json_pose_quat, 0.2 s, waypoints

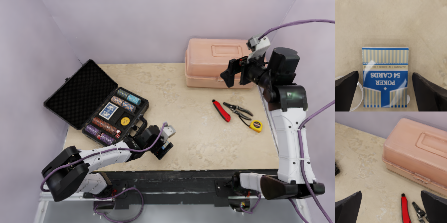R 374 -240 394, 85 39 -37, 42 -91 0, 90. L 203 48 33, 40 -52 -76, -79 -61 0, 81. Camera -83 7 925, 47 0 -88, -1 -100 -1
{"right": {"position": [0.374, -0.240, 0.394], "rotation": [0.122, -0.808, -0.175, -0.550], "gripper": 0.090}, "left": {"position": [0.203, 0.048, 0.033], "rotation": [0.154, 0.842, -0.412, 0.311], "gripper": 0.081}}

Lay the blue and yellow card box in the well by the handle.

{"right": {"position": [0.374, -0.240, 0.395]}, "left": {"position": [0.203, 0.050, 0.028], "rotation": [0.151, 0.844, -0.414, 0.306], "gripper": 0.082}}
